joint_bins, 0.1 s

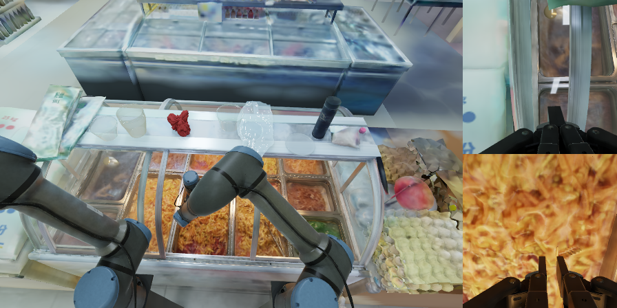R joints -37 -155 -91 -25 90 227, 495 140 196, 0 0 -100, -10 99 0, 13. L joints -12 -117 -99 -48 63 76, 375 870 562, 45 0 -89, 0 -100 0, 1. Camera -66 -61 1406, 62 1 -78, 4 -100 2

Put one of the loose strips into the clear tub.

126 120 139 124 128 128 39 128 128 128 128 128 128 0
